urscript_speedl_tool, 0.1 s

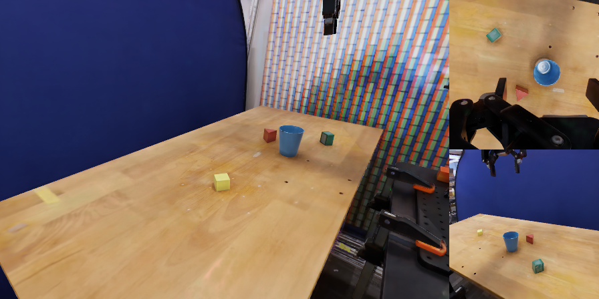R 285 -22 715, 14 99 -1, -46 6 -89, 88. Camera 330, 1 41 91, 100 -3 0

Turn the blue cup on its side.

speedl(in_tool([-0.070, 0.054, 0.104, 0.26, 0.32, -0.52]), a=5)
rq_move(0)
